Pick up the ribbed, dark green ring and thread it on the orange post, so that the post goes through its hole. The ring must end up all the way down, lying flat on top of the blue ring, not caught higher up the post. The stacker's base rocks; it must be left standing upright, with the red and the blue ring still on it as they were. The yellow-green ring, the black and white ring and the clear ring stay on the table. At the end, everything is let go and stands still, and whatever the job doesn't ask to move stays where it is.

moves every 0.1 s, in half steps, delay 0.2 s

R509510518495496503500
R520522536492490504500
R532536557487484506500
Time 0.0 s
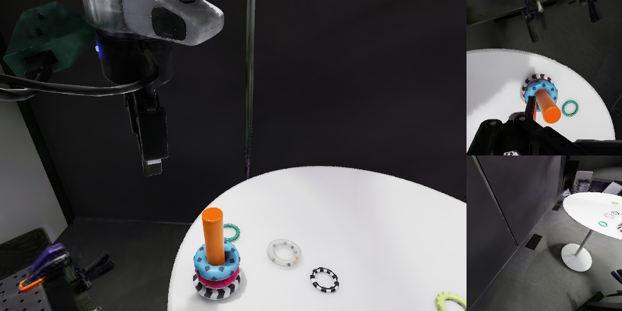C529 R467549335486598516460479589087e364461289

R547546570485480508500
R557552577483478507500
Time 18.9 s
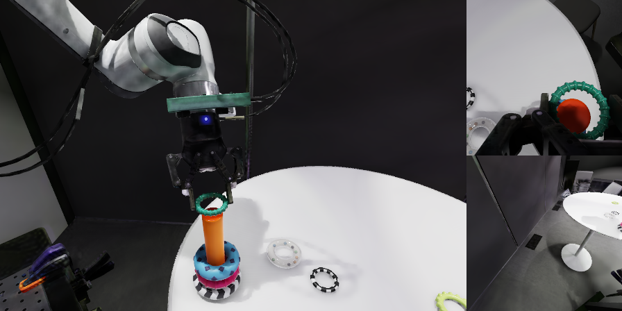C529 R489582345514577438403500477064e400464326

hold
hold
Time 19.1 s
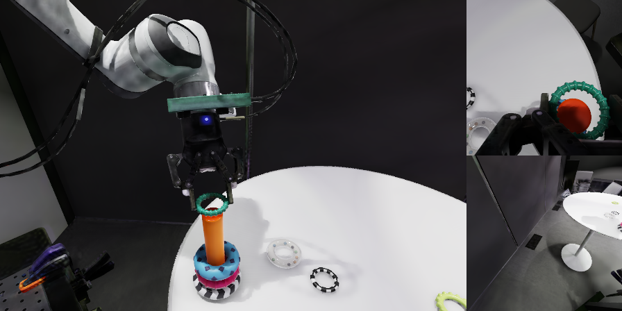C529 R489582345514577438403500477064e400464326

R500504500
R501512503
R501518503
R501522503
R503524503
R503524505
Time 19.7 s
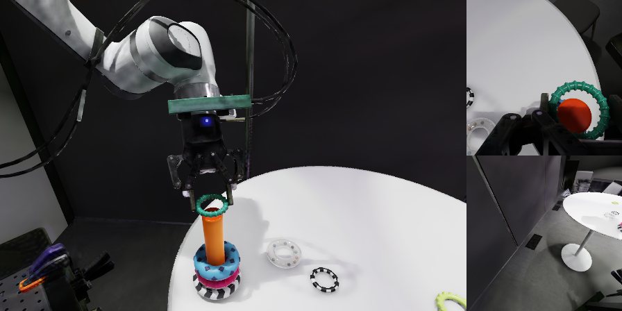C529 R489583345514576437403499477064e401464327

R504524506
R506526506
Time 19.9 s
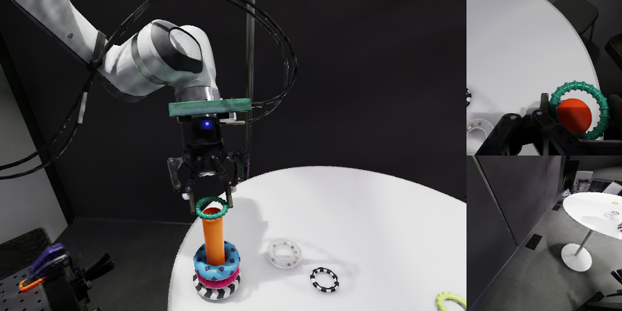C529 R489584345513576437403498477064e401464327

R506530508
R506534506
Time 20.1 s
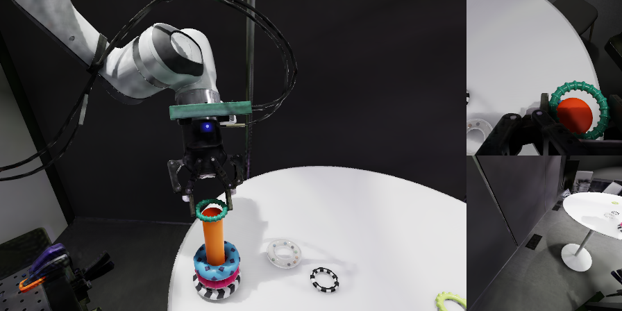C529 R489586345513576436403498477064e402465328

R506544506
R507550504
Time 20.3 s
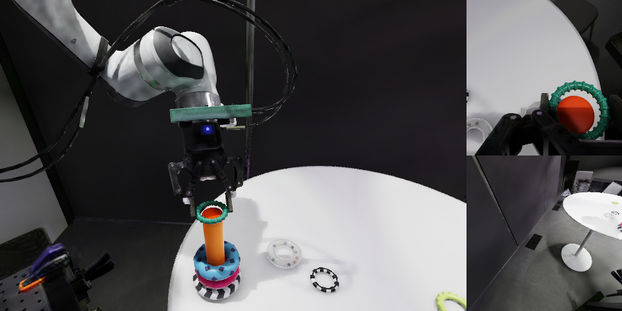C529 R489587345513576436403498477064e403465329

R507560504
R505568504
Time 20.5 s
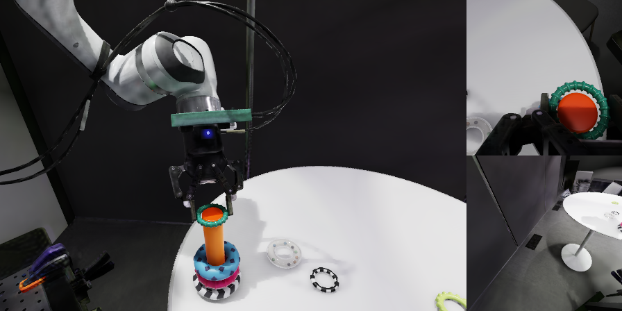C529 R489590345513576436403498478064e404466330

R506572502
R504574501
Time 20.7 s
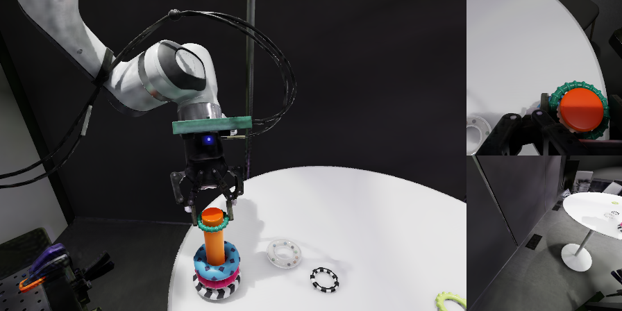C529 R489594346513576436403498477064e406467332

R504570501
R504564501
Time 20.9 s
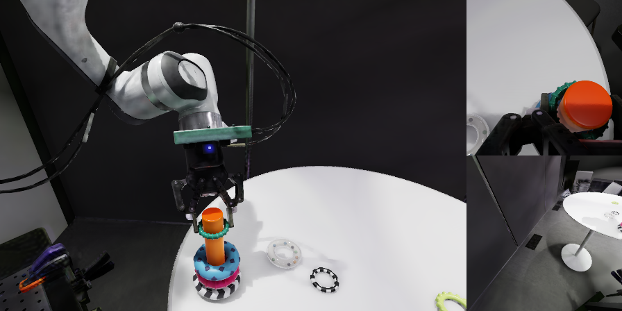C529 R489599346513576436403498477064e408469334

R506550502
R506542502
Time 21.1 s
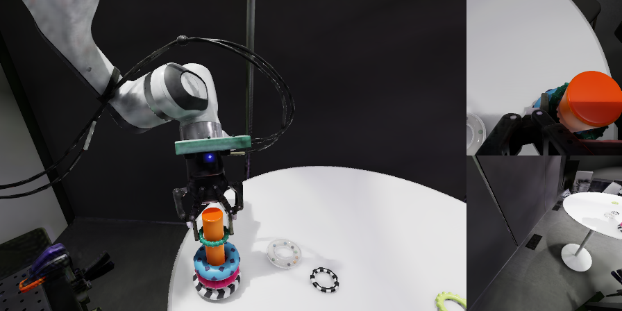C529 R489604346513576436403498477064e409471336

R506536502
R508532502
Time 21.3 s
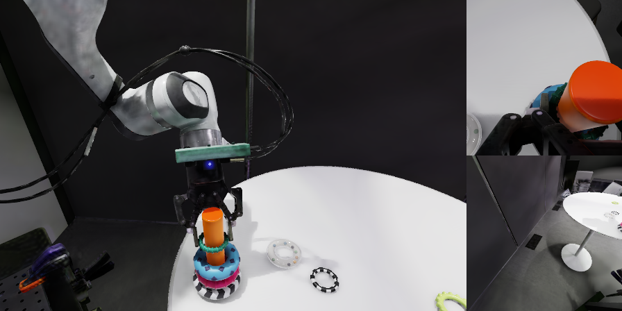C529 R489607345513576436403498477064e411472338

R506530502
R506524502
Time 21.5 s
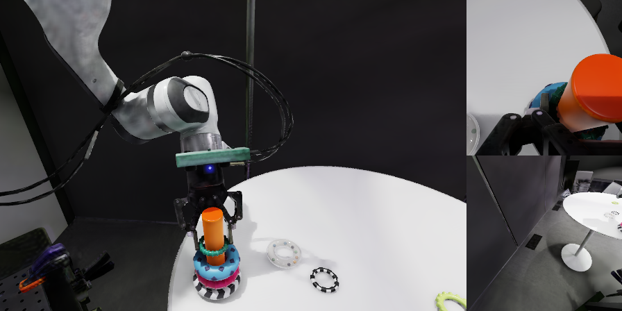C529 R489608345513576436403498477064e411473339

R506524502
R506524502
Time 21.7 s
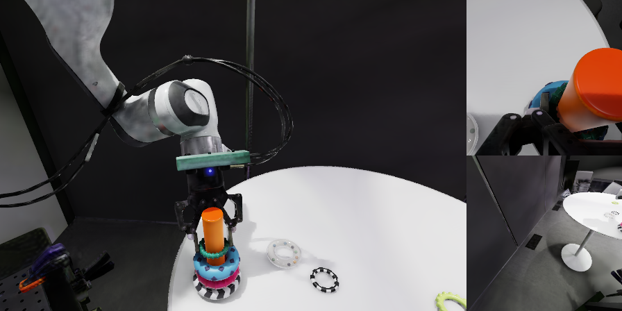C529 R489610345513576436403498477064e412473339

R504526501
R504522501
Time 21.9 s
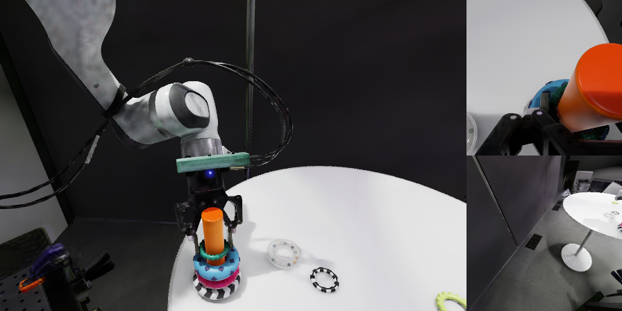C529 R489611345513576436403498477064e412474340

R504516501
R505512504
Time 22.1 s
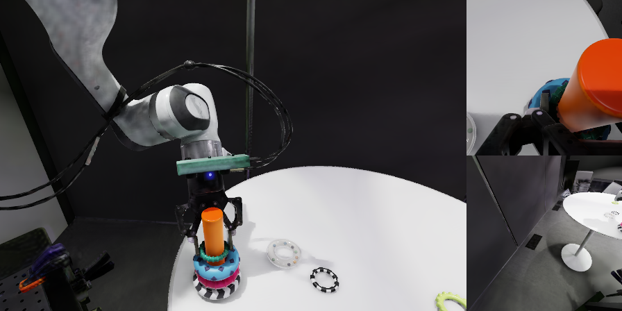C529 R489612345514576436403498477064e413474340

R505510504
R505508504
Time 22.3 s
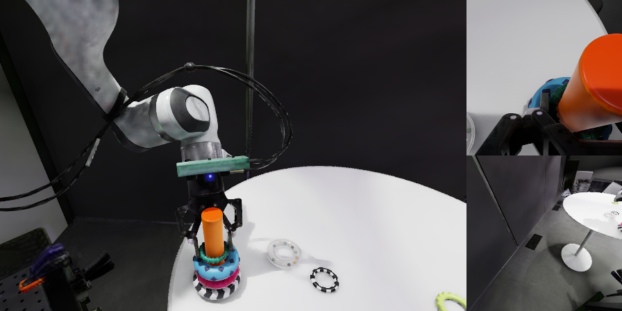C529 R489612345514576436403498477064e413475340

R503508503
R502508501
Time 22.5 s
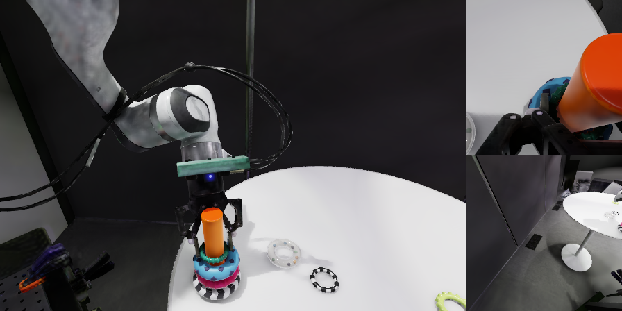C529 R489612345514576436403498477064e413475340

R500506500
R496504501
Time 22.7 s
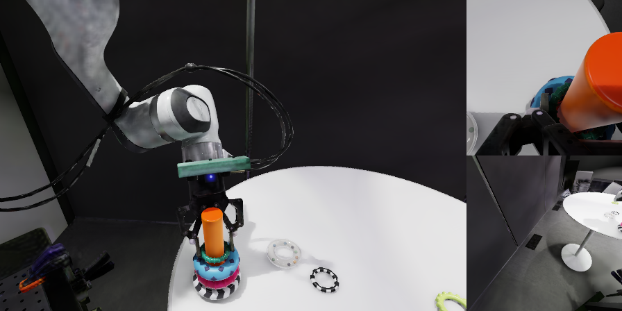C529 R490613346514576437403499477064e413475340

R496502501
R496502501
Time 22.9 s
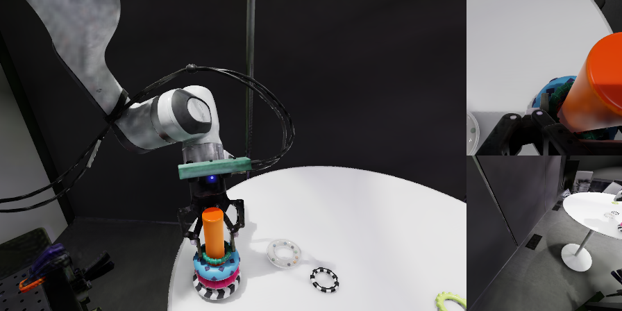C529 R490613345514577437403500478064e414475340

R494500500
R494500498
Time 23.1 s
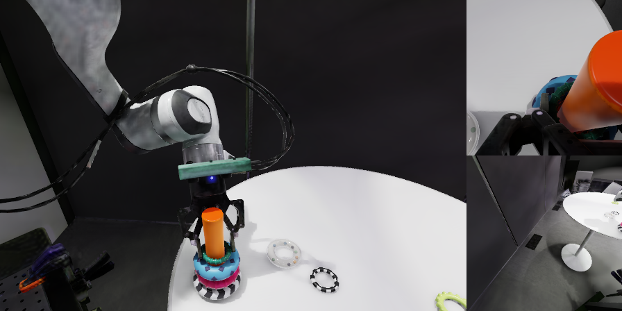C529 R490613346514577438403500478064e414475340

R496498499
hold
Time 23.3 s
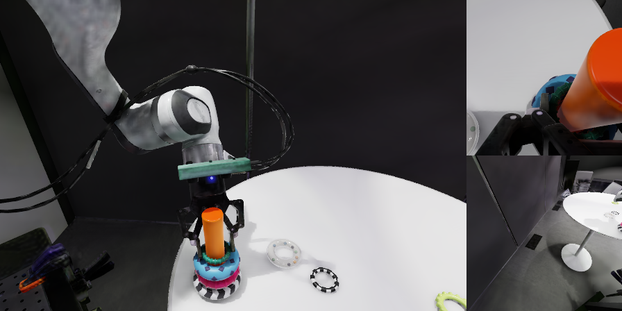C529 R489614346514577438403500478064e414475340

hold
hold
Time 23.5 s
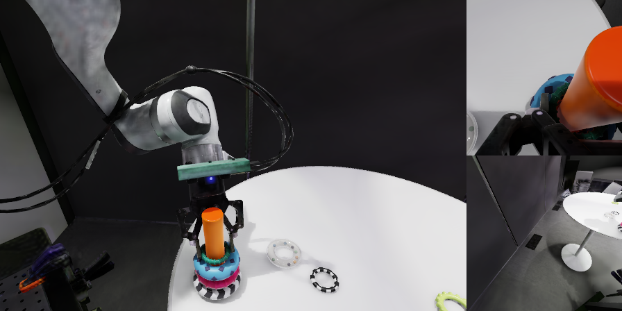C529 R489614346514577438403500478064e414475340

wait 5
R498496499500500500524
R498496499500500500524
R498496499500500500524
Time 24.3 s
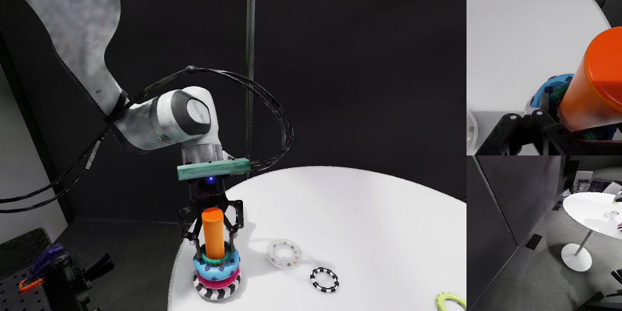C529 R489614346514577438403500478064e414475340

R497496501500500500517
R497486510498500499508
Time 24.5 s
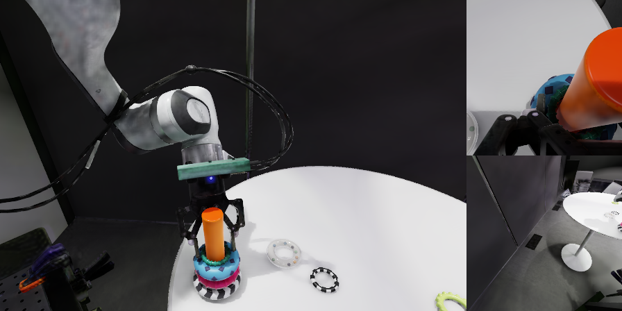C529 R489613346514577438403500478079e414475340

R494478517
R490458532
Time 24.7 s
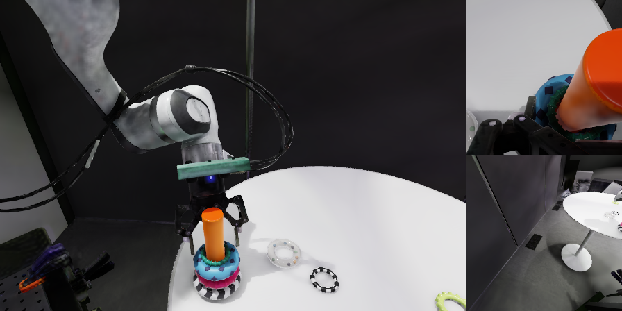C529 R489613346514577438403500477087e413474340

R485438546
R481414565
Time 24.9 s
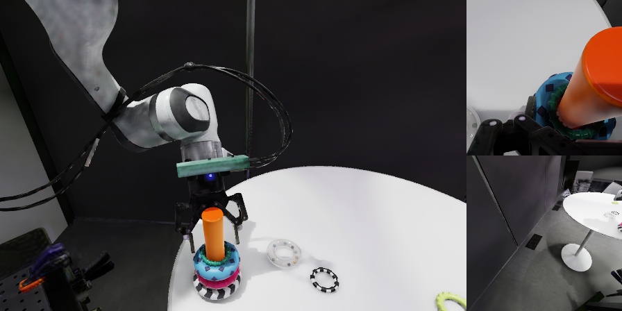C529 R489612348515577438403501477087e412474339

R478400581
R479406579
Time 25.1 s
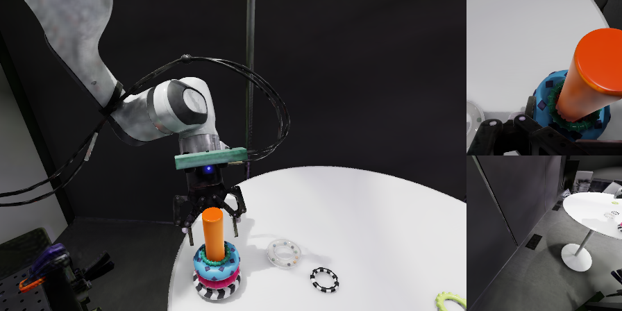C529 R488607351516577438403501476087e410472338

R479418571498504506500
R485450546498502508500
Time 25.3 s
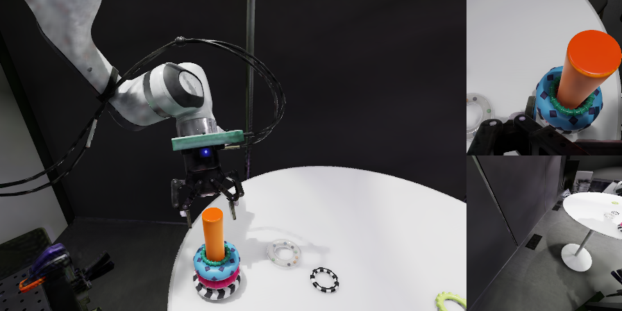C529 R487599357517577438403503477087e407470337

R490476526497502510500
R492494512497502510500
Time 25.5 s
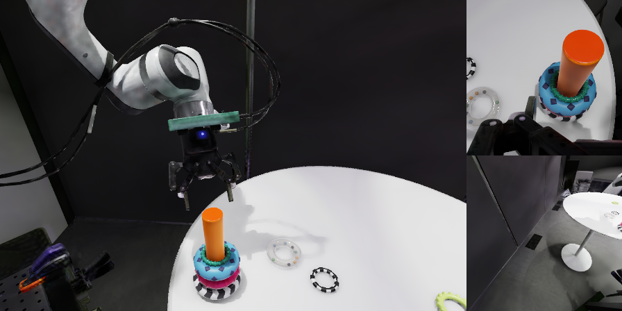C529 R486593361518577438403504477087e405469336

R493502508497502510500
R493502508497502510500
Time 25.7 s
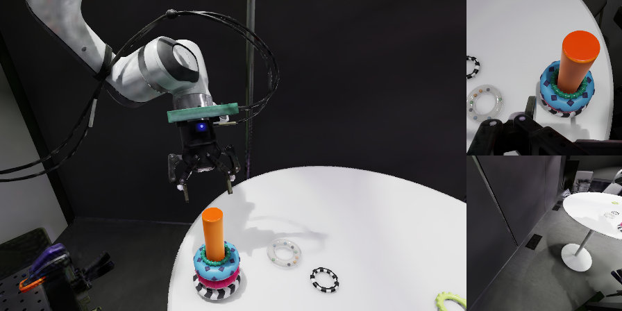C529 R486592362518577438403504477087e405469336

R493502508497502510500
R497504510498500508500
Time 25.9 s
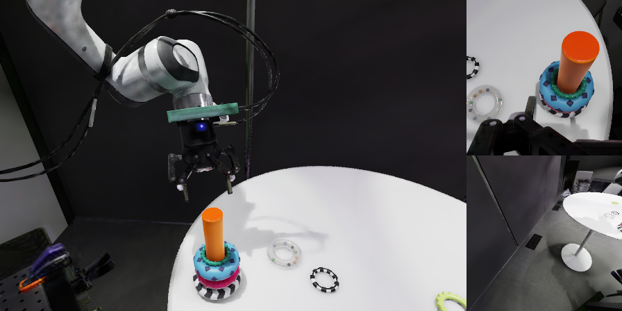C529 R486592362517577438403503478087e405469336

R501504509
R503506505
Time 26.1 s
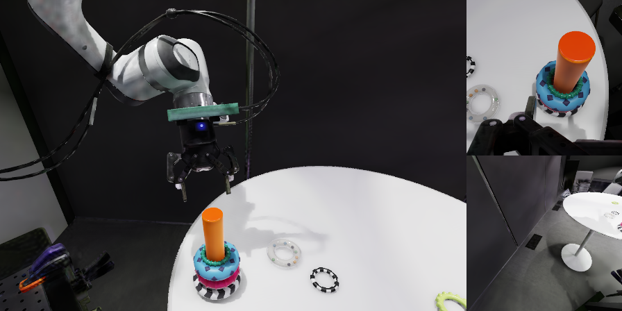C529 R485592362515577438402501478087e405469336

R503506503
R504504501
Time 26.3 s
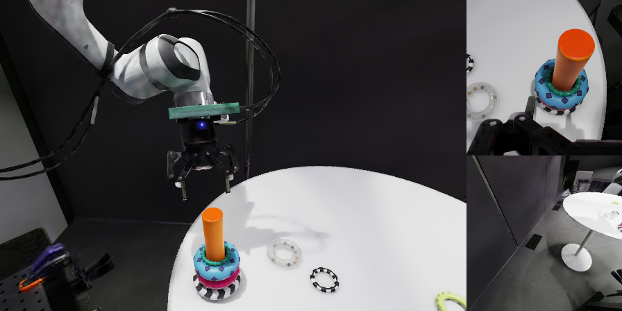C529 R485592363514577438403500477087e405469337

R503502499
hold
